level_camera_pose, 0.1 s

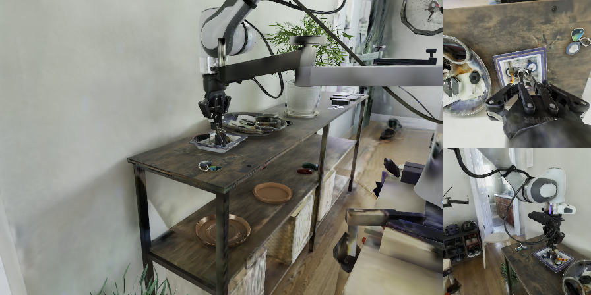R -16 245 957, 4 100 1, -65 3 -76, 25. Camera 322, 0 32 95, 100 0 0
R496561489504600501435503424025

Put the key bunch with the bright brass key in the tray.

R494565492500600500436500423000
